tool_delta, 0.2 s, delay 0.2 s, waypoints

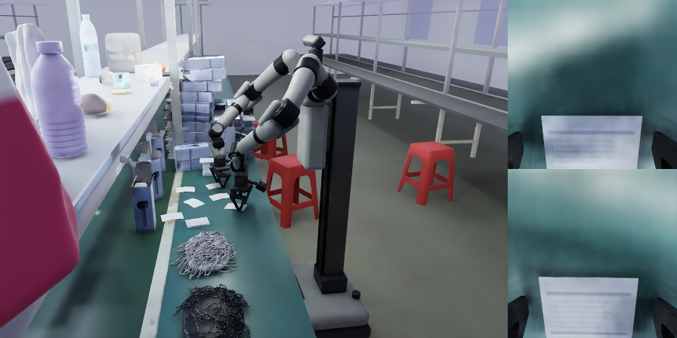R -160 719 1778, -1 100 0, 40 1 -92, 78. L -51 719 1537, 1 100 1, -24 1 -97, 78. Base. Camera 733, 0 34 94, 100 0 0

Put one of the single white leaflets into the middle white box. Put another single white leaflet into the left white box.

R500500504500500500494 L498501504498499500494 B500500501
